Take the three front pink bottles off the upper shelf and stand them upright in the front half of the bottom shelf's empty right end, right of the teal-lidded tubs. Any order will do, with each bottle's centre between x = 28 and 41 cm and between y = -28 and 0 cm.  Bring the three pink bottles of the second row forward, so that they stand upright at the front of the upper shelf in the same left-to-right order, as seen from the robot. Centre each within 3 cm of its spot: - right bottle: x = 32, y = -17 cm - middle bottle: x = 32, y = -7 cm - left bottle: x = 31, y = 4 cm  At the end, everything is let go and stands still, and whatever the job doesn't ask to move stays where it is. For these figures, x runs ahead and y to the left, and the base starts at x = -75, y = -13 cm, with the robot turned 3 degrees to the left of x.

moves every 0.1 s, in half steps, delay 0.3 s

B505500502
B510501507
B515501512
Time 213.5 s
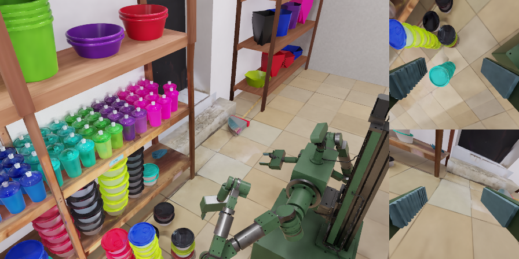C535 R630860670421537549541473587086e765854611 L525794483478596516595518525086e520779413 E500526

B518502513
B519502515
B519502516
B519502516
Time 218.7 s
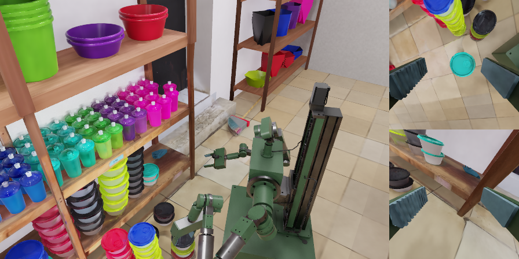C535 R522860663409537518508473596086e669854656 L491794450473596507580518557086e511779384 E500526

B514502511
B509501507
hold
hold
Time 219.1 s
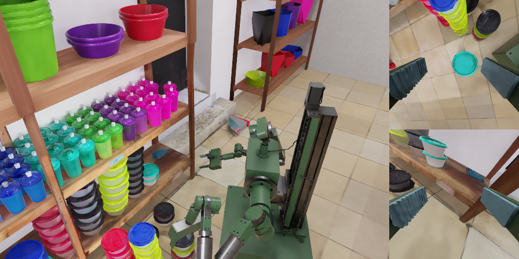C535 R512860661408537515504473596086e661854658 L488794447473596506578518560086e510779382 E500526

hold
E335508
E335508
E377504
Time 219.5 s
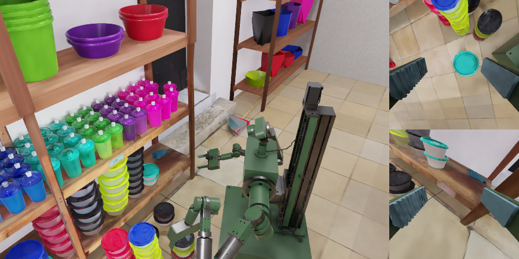C535 R511860660408537514504473596086e658854658 L488794446473596506578518560086e510779381 E496527

E448501
E489501
hold
hold
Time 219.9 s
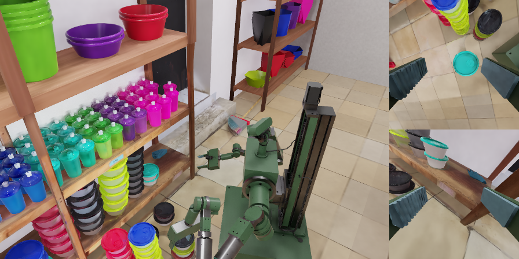C535 R511860660408537514504473596086e658854658 L488794446473596506578518560086e510779381 E469528

R494472503499504501500
R489444505497508506500
R480410508495514510500
R474394511495518510500
R471382510495518513500
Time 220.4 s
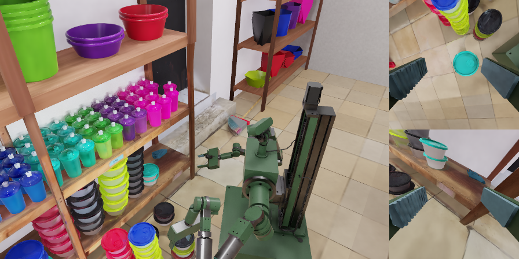C535 R510856660408537516506473596086e655856657 L488794446473596506578518560086e510779381 E467528

R473382509494518511500
R474384511493518513500
R473382509494516514500
R473382509495516513500
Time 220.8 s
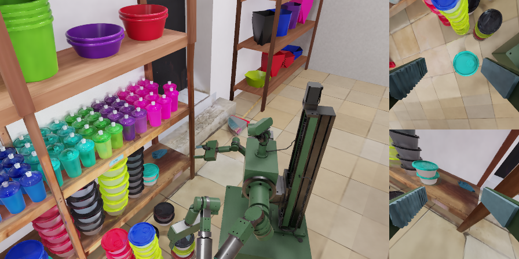C535 R505832663409531527521478595086e630866646 L488794446473596506578518560086e510779381 E467528

R473380509494518511500e288480444
R473380509493518513500e288456444
R474378508494516514500
R474380508495516513500
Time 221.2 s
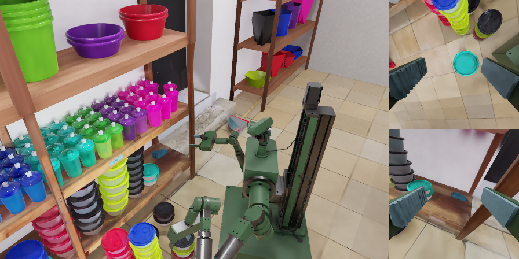C535 R499808666411525538535483592086e592867637 L488794446473596506578518560086e510779381 E467528

R474380508493518513500
R474380508493518513500
R476382506495516513500
R477382508495516513500
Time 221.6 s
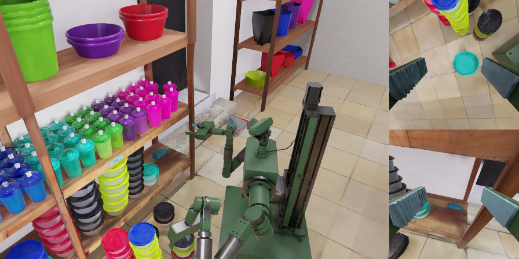C535 R494783668415520549548491587086e554852628 L488794446473596506578518560086e510779381 E467528

R477382508495516513500
R483412505497512508500
R489444502498508504500
R496476501
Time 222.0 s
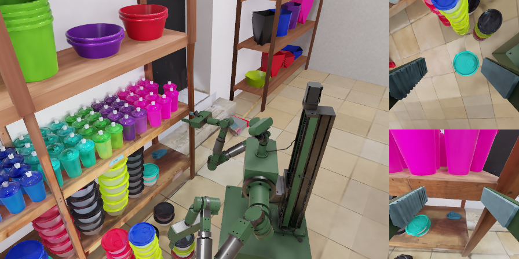C535 R489762669419516557558497582086e533833625 L488794446473596506578518560086e510779381 E467528

R500494500e495494510
Re498500510
hold
hold
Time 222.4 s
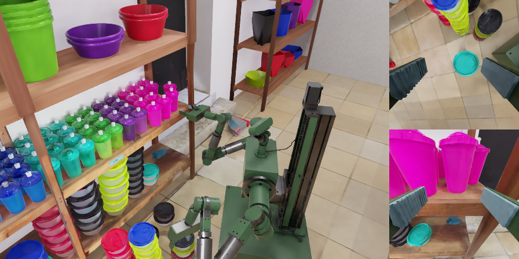C535 R487752670422514561561500579086e526823624 L488794446473596506578518560086e510779381 E467528

hold
R479502522
R459504541
R452506551
R452506551
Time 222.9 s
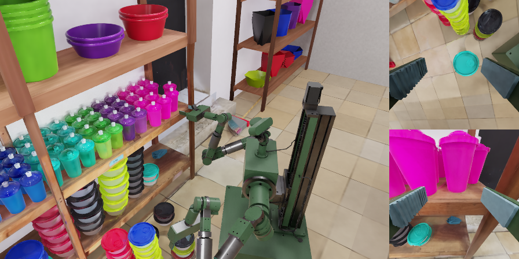C535 R485752671421514560561500579086e526823626 L488794446473596506578518560086e510779381 E467528

R452508551
R449506548
R446506545
R446506545
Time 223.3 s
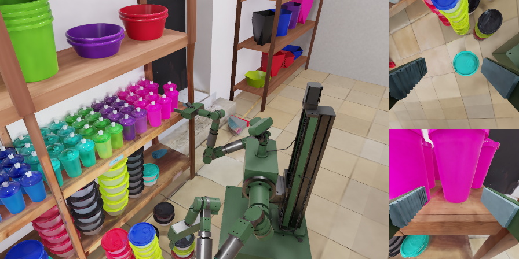C535 R476753680422514561561500579086e526825631 L488794446473596506578518560086e510779381 E467528

R461504531
R475502520
R490500510499500501460
R498500504499500501460
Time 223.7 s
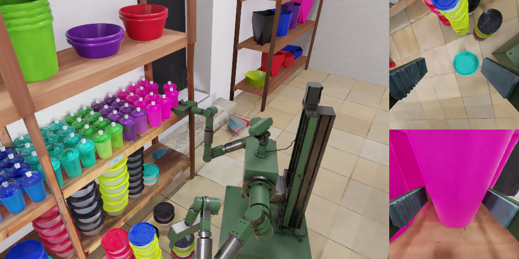C535 R466754689422514561561500579086e527827636 L488794446473596506578518560086e511779381 E467528

R500500500500500500460
R500500500500500500460
R500500500500500500460
R504486499
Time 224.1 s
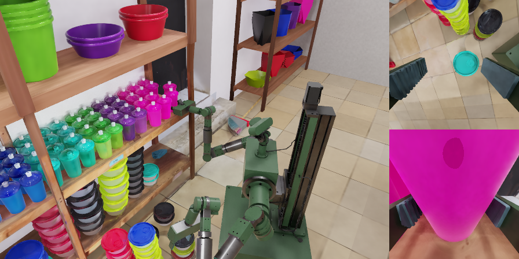C535 R463755691422514561561500579073e527826638 L488794446473596506578518560086e511779381 E467528

R508470500
R530478483
R548492463
R538500470
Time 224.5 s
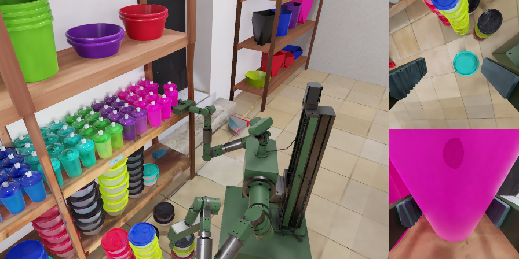C535 R464752691422515560561501579073e526825637 L488794446473596506578518560086e511779381 E467528

R539500469
R549500459
R538500467
R538482470e488476470
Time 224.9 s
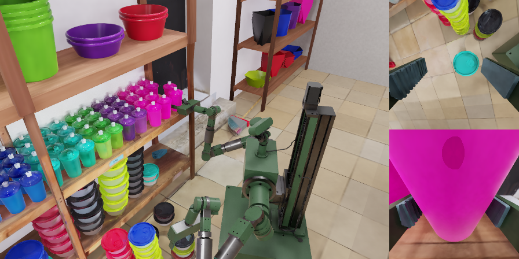C535 R473751685422514561562501579073e524823634 L488794446473596506578518560086e511779381 E467528

R549464462e474450467
R564446448
R574440441
R575438440
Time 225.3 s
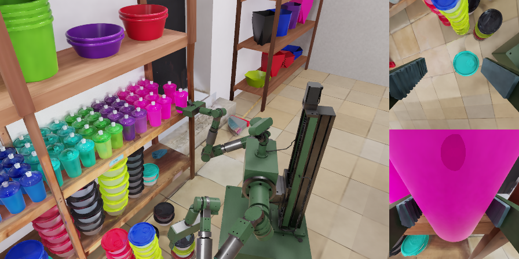C535 R481749679422515561562500579073e524819627 L488794446473596506578518560086e511779381 E467528

R569448433500498506490e552424322
R537468457497496500490e520448451
R510484490
R501496501 L500506500
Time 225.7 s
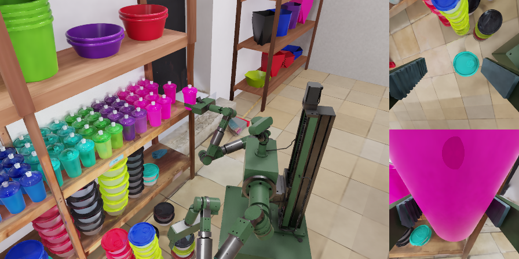C535 R498736665422513561562500579073e524802600 L488794446473596506578518560086e511779380 E467528

L500512500
L500512500
L500508500
L500504500
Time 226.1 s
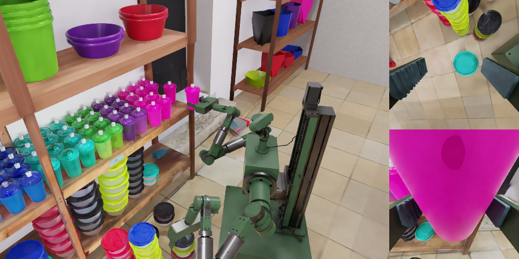C535 R499734664422514561561500579073e526797595 L488793446473596506578518560086e512777379 E467528

hold
hold
hold
R500528500
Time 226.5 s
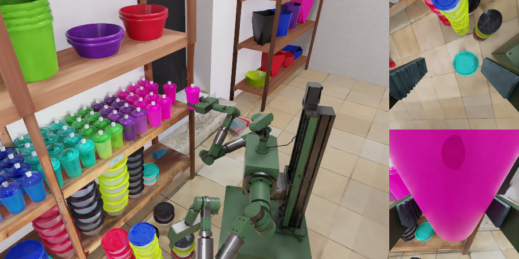C535 R499734664422514561561500579073e526798595 L488794446473596506578518560086e513778379 E467528

R500558500
R500572500e520592553
R500572500e519594573
R500570503
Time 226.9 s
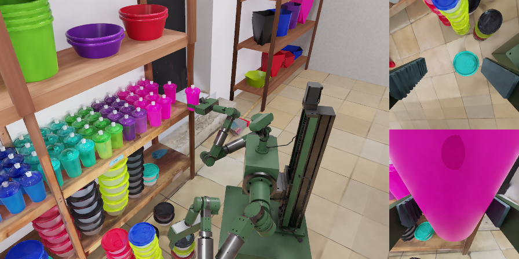C535 R499740663421514560561501579073e528805597 L488794446473596506578518560086e513778379 E467528

R499572501
R499572501e547590568
R500572500e548586584
R500570503501498499490
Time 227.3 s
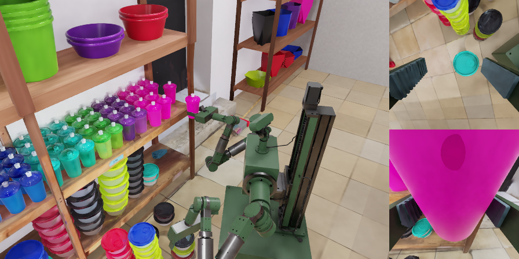C535 R499753664421514560561501579073e535822606 L488794446473596506578518560086e513778379 E467528

R500572500
R500572500
R499572499e595570543
R497574500e600562543
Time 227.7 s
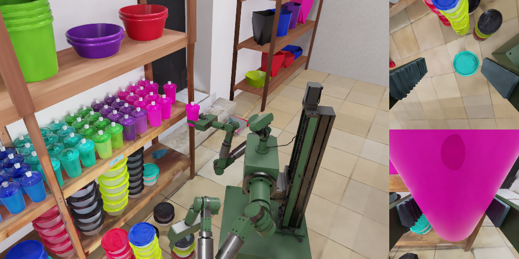C535 R499769663421514559560501580073e551842618 L488794446473596506578518560086e513778379 E467528

R497572500
R496572496
R495572494
R494572497
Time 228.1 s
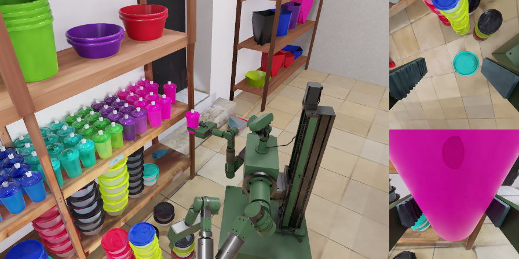C535 R499784663421514560560502580073e572855626 L488794446473596506578518560086e513778379 E467528

R494572497500498497490
R493572496
R493570496e589510507
R493570496e583504501
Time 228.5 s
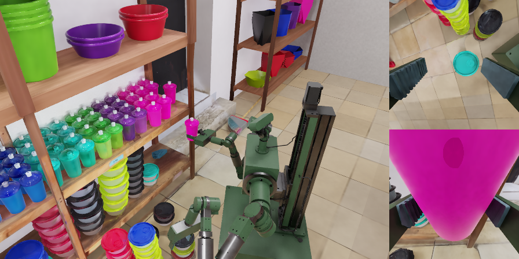C535 R497799662421514559560502580073e592862631 L488794446473596506578518560086e513778379 E467528

R493572496
R493570496
R493570496
R493570496
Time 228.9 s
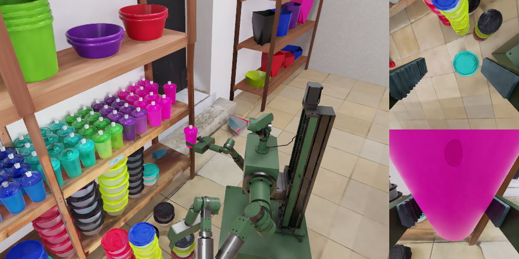C535 R496812661420515559560502580073e607863634 L488794446473596506578518560086e513778379 E467528

R495568494501498499490
R493568496
R492570497
R492570497e533494491
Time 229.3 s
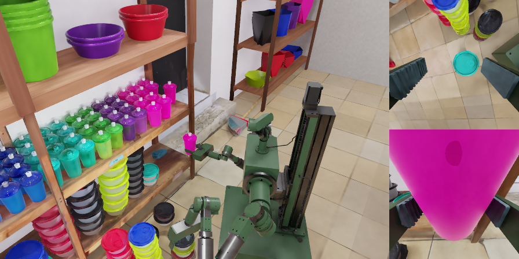C535 R494829660420515558559501581073e619863636 L488794446473596506578518560086e513778379 E467528

R489568497e526494490
R487568498
R486568500
R481566504
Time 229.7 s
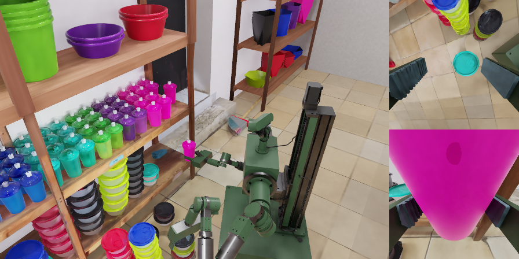C535 R492842660420515558559501581073e625862637 L488794446473596506578518560086e513778379 E467528

R479564506
R477562508501498499490
R471558510
R466554516
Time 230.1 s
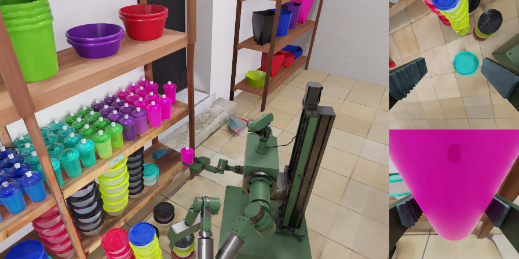C535 R489857660420515558559501581073e626862637 L488794446473596506578518560086e513778379 E467528

R457542524
R451534530
R445518535
R442506541
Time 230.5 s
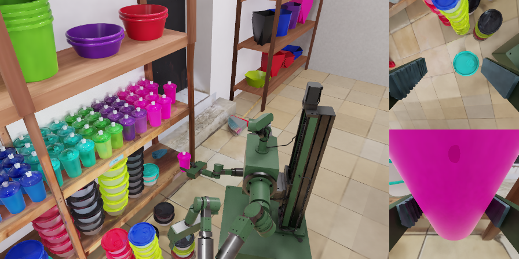C535 R483869662420516558558500581073e622863639 L488794446473596506578518560086e513778379 E467528

R442502541
R442502541
R441500542
R442500541
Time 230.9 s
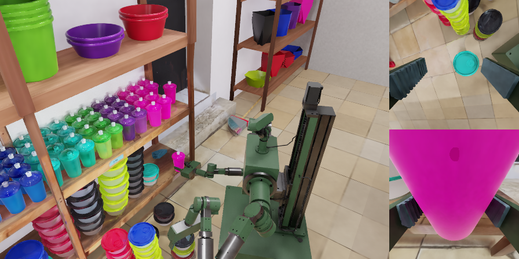C535 R470874671420515557558500581073e611863643 L488794446473596506578518560086e513778379 E467528

R442500541
R444502539
R451500535
R465498524
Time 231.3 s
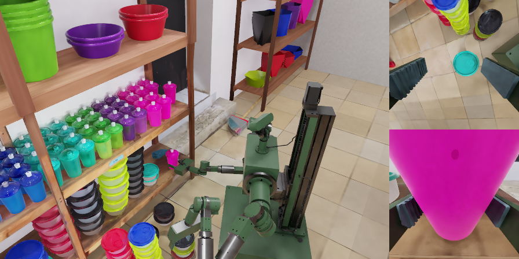C535 R459875678420515557558500581073e601863647 L488794446473596506578518560086e513778379 E467528

R472500520
R475504518
R478504515
R483504511
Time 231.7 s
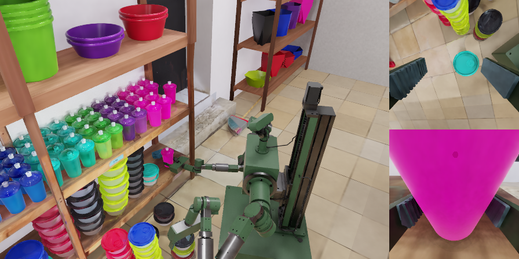C535 R450876685419515557558500581073e592861650 L488794446473596506578518560086e513778379 E467528

R487502509
R488502508
R490502507
R494500503
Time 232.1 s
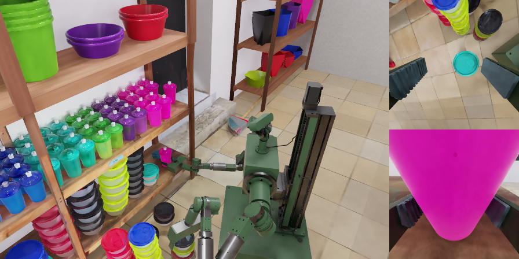C535 R446877687420515557558500581073e588861651 L488794446473596506578518560086e513778379 E467528

R497502503
R497504503
R496506501
R496506501
